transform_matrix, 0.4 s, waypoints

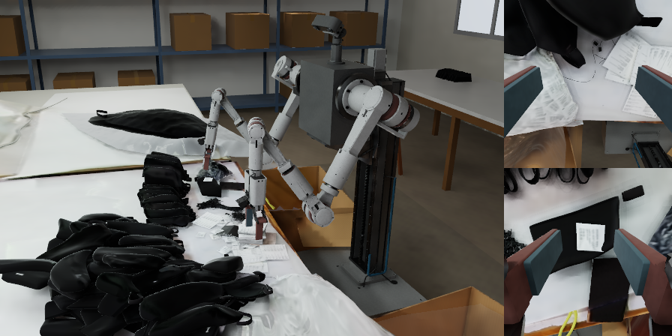R 406 -387 122, 16 -6 -99, -38 -93 0, 48. L 472 397 177, 2 -1 -100, -1 -100 1, 78. Camera 946 1676 884, -32 -88 -34, -94 34 0
right matrix: 0.913 -0.378 0.156 0.406 -0.372 -0.926 -0.064 -0.387 0.169 0.000 -0.986 0.122; gripper: 0.048
left matrix: 1.000 -0.011 0.022 0.472 -0.011 -1.000 -0.012 0.397 0.022 0.012 -1.000 0.177; gripper: 0.078

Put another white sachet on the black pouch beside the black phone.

right matrix: 0.980 0.094 0.174 0.463 0.092 -0.996 0.020 -0.291 0.175 -0.003 -0.985 0.122; gripper: 0.050
left matrix: 1.000 -0.011 0.021 0.472 -0.011 -1.000 -0.012 0.397 0.021 0.012 -1.000 0.177
